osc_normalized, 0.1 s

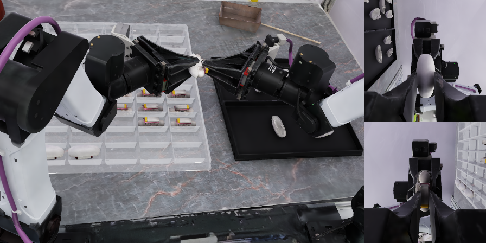R 300 -19 181, 56 83 -2, -3 -1 -100, 13. L 300 23 181, 56 -83 -2, 2 -1 100, 22. Camera -266 190 713, 61 -20 -77, -12 -98 16

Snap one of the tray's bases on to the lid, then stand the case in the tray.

[-0.010, 0.008, -0.002, 0.001, 0.004, 0.006, 1.00, -0.011, -0.007, -0.003, 0.001, 0.000, -0.005, 1.00]
